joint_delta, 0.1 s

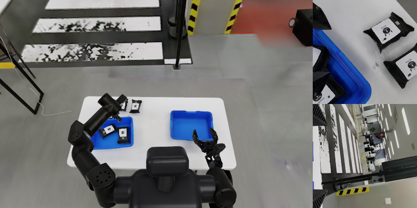R joints 37 -3 -13 -132 -22 3 18, 403 -261 257, 99 17 0, 17 -97 -18, 104. L joints -70 42 -69 -80 37 82 -22, 558 327 117, 24 8 -97, -61 -76 -22, 76. Camera -121 27 1334, 55 0 -84, -1 -100 0

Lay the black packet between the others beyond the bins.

L369515259467430462300499
